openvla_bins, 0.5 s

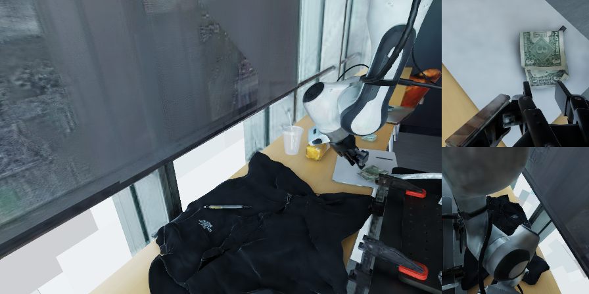R 470 57 851, 64 61 48, 35 32 -88, 32. Camera 511, -9 -91 -41

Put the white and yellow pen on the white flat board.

81 136 116 128 127 161 92
